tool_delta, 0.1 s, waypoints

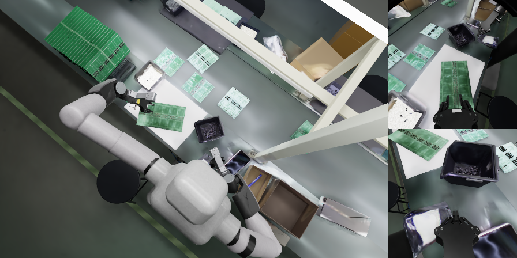R 124 1366 111, -23 81 55, 92 -1 39, 0. L -229 1272 379, 50 86 -8, -17 0 -99, 32. Camera 1377, 1 98 20, 100 -1 0

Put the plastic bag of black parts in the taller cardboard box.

R497484497501500500500 L500500500501500500501
